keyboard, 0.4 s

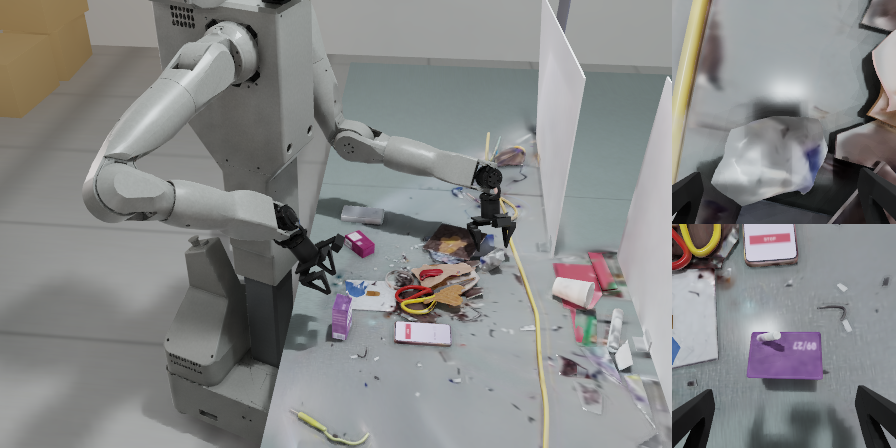R -17 1139 1403, 57 81 -11, -18 -1 -98, 81. L 472 1242 1696, 8 91 -40, -98 0 -20, 87. Base. Head 0 57. Camera 1310, 0 56 83, 100 0 0

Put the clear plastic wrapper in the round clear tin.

L> d3 f1 w1 i4 e16 l3 z2
